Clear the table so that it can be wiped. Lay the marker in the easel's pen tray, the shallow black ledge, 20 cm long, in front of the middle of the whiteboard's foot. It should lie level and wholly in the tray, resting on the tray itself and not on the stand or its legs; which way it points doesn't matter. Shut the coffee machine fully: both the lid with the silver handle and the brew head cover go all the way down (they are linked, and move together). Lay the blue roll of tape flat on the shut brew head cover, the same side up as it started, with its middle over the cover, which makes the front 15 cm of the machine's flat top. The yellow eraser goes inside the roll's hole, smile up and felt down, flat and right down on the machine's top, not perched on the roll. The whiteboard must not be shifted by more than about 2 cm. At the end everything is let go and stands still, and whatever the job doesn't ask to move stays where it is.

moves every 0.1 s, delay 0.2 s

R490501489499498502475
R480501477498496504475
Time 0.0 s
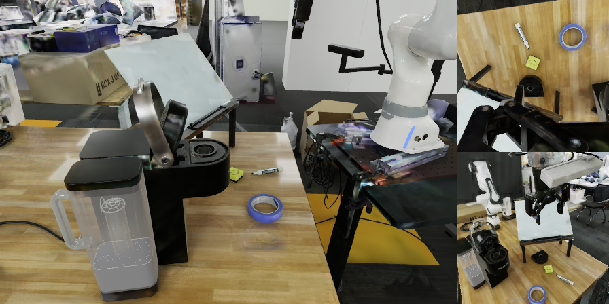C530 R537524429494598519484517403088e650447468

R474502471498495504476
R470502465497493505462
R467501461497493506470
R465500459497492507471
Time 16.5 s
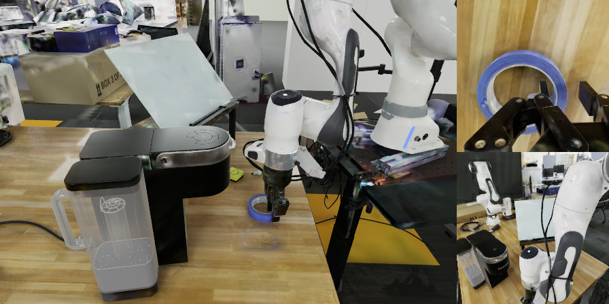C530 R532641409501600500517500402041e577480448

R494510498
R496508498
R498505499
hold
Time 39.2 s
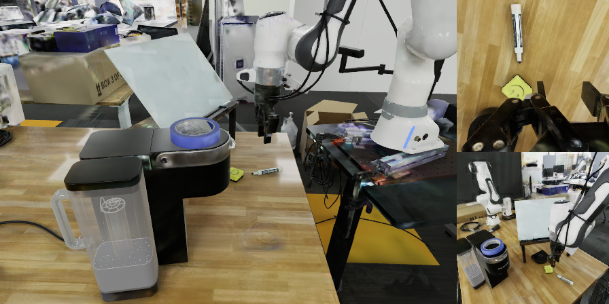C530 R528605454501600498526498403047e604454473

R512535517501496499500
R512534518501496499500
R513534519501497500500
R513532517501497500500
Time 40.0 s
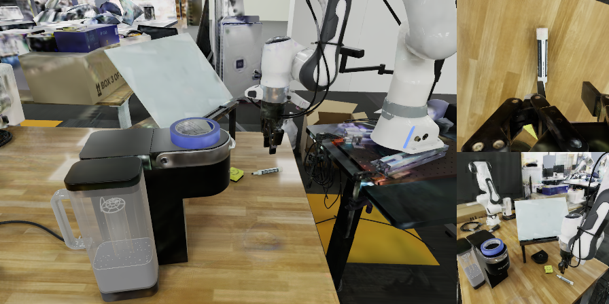C530 R536621467501600498526498403047e594460478

R506515504501496499500
R506514503501496499500
R506514502500496500500
R505514502500496500500
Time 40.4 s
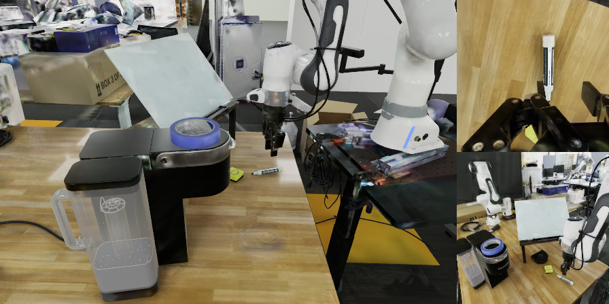C530 R537624470501600499526498403047e592462479

R506514501500496500500
R505512500500497500500
R504510498500497500500
R503508497500496500500
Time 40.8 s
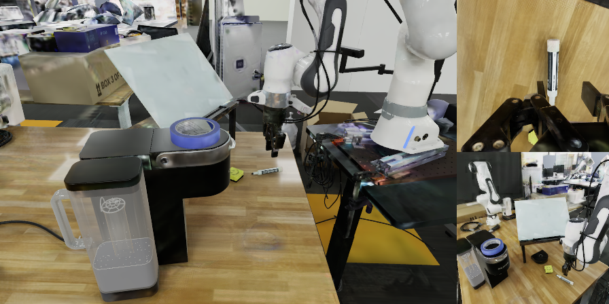C530 R538626471501600498526498403047e591463479

R503507496501496499500
R503506496501496499500
R502506496
R501505497
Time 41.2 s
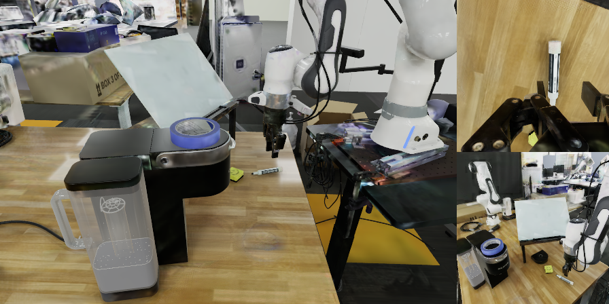C530 R538627471501600499528498404047e590463480

R499503497
R498501498
R497500499
R497499500
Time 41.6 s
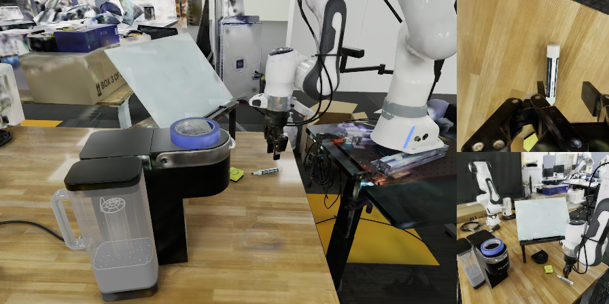C530 R539628470502600499530498405047e589464479

R498499501
hold
hold
hold
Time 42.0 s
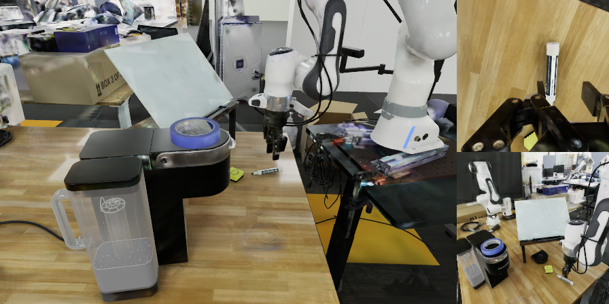C530 R539628470501600499529499404047e588464479

hold
R500513501
R500523502500501500500
R499531502
R498527501
R498525499
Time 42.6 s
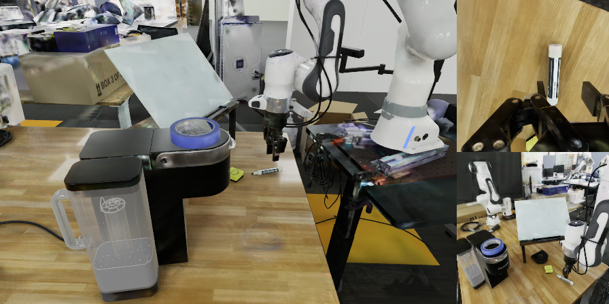C530 R539631471501600500528499404047e586466479

R497521499
R497517499
R497514499
R497512499
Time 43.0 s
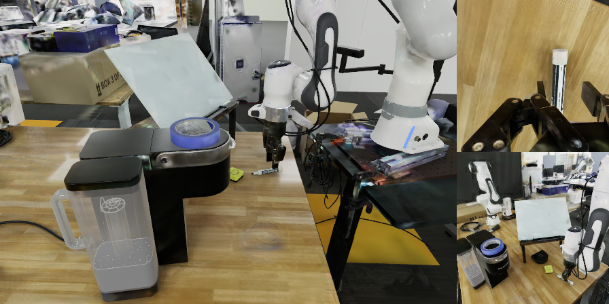C530 R539638471502600499528499404047e580472478

R498511499
R498510499
R498510499
R498509498
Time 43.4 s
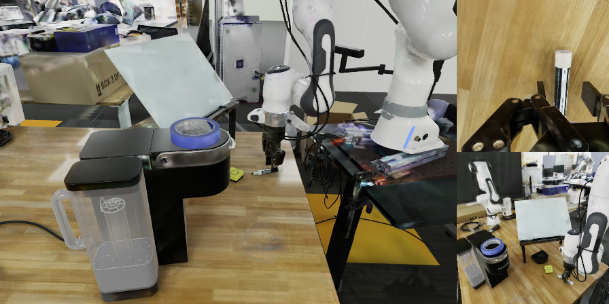C530 R539642472502600499528499404047e577475478

R498506498
R498503498
R498501499
hold
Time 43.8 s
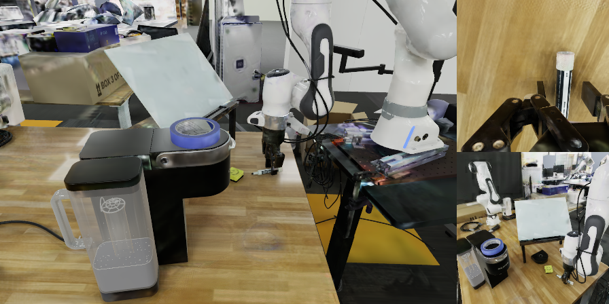C530 R539644471502600499528499404047e576477477

hold
hold
hold
hold
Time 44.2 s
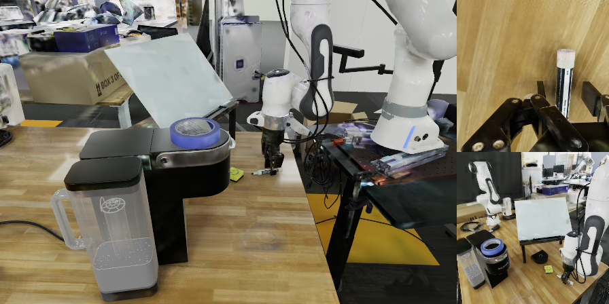C530 R538644471501600499528499404047e575477477

hold
hold
R501500500500500500460
R501500500500500500460
R501500500500500500460
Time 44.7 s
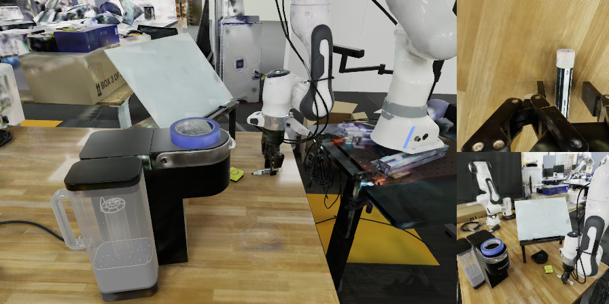C530 R538644471501600499528499404046e575477477

R501499500500500500470
R501499500500500500483
R501499500500501500483
R501499500500500500483
